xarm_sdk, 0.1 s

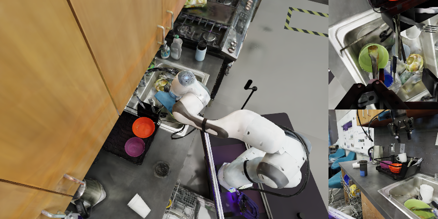R 395 324 433, 27 12 -95, 74 61 29, 60. Camera -182 421 1445, 45 -4 -89, -10 -99 0
arm.set_servo_cartesian([394.8, 323.7, 433.5, 163.2, 4.5, 128.4])
arm.set_gripper_position(578)

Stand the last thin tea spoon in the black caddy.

arm.set_servo_cartesian([396.8, 324.3, 434.7, 163.3, 4.5, 128.3])
arm.set_gripper_position(582)
